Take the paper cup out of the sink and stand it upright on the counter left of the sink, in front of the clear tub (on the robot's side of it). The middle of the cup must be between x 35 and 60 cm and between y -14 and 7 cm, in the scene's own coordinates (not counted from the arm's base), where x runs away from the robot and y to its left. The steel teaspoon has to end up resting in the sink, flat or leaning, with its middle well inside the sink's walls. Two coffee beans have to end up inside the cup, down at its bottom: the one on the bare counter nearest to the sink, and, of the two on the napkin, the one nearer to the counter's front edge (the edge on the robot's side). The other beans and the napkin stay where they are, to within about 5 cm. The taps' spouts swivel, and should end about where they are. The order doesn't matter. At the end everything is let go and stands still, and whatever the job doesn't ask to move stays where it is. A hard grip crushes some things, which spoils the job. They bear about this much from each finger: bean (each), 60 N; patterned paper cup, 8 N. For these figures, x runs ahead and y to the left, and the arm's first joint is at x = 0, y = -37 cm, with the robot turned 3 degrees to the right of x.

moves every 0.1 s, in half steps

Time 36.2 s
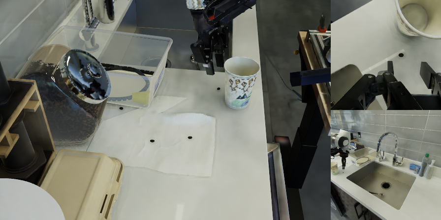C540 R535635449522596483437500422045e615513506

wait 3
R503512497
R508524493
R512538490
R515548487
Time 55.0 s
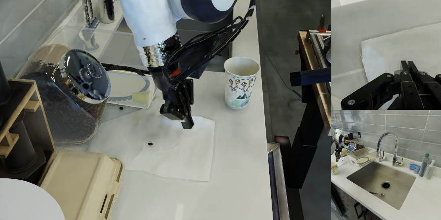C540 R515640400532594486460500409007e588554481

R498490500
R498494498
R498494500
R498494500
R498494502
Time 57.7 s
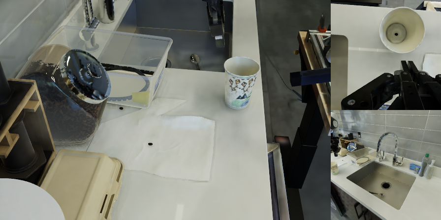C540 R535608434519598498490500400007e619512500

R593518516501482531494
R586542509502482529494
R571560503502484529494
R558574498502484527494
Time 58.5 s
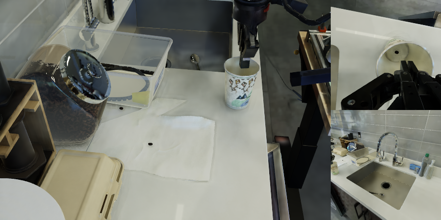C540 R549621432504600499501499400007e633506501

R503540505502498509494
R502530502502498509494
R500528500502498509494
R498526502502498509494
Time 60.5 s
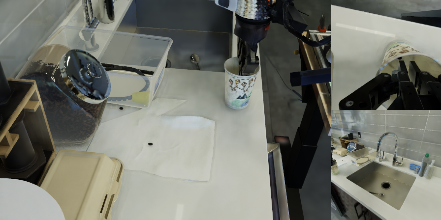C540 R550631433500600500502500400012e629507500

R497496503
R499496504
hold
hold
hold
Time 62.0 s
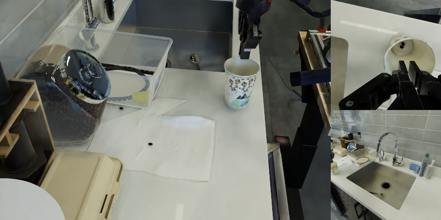C540 R548613436499600502504502400012e638505502

R473400494496496489500
R473430474494504501500
R486466470493504503540
R497484477496504499540
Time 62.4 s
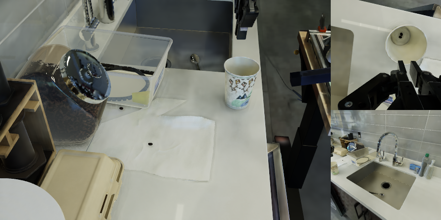C540 R545602435499600502503502400020e640504502

R500494482497502497540
R500496484497502497536
R499496485497502497527
R499496485497500497517
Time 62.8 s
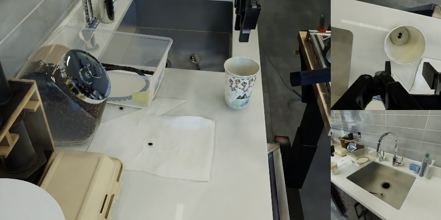C540 R545602435498600501503501400056e640504502

R499496485497500497508
R499498487
R498500491
R497504497
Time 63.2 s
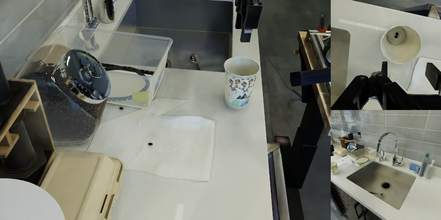C540 R545601433499600500503500400060e640504502

R498504500
R498504500
hold
hold
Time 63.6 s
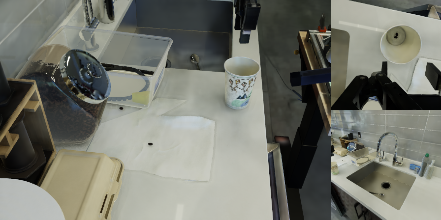C540 R545602433500600500502500400060e639504502

hold
hold
hold
hold
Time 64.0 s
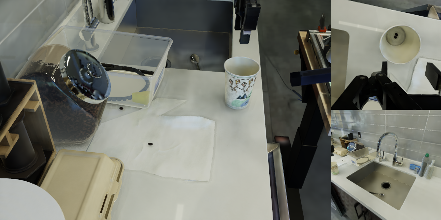C540 R545602433500600500502500400060e639504502

hold
hold
hold
hold
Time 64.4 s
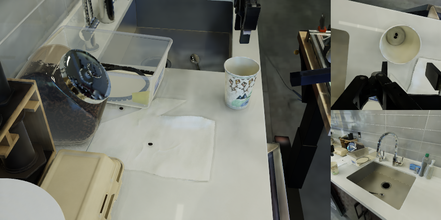C540 R545602433500600500502500400060e639504502

hold
hold
hold
hold
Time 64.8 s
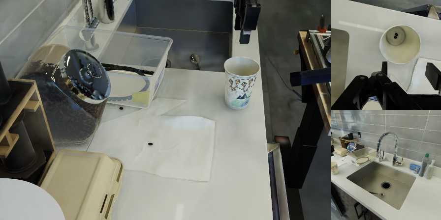C540 R545602433500600500503500400060e639504502

done
